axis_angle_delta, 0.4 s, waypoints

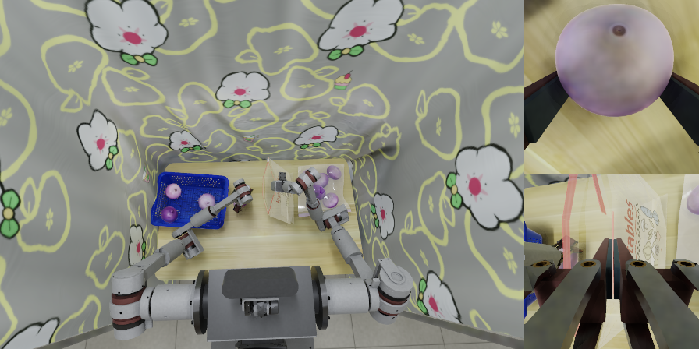R 426 -80 241, 34 14 -93, -5 -99 -17, 1. L 407 73 26, 1 0 -100, 84 -54 0, 72. Camera 63 -7 1347, 35 -1 -94, -3 -100 0

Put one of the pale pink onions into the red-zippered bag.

right position: -0.1 1.7 -1.4; rotation: -1.00 -0.01 0.00 2.7; gripper: 0.0
left position: 0.2 -0.1 11.6; rotation: -0.82 0.39 0.42 11.6; gripper: 4.7
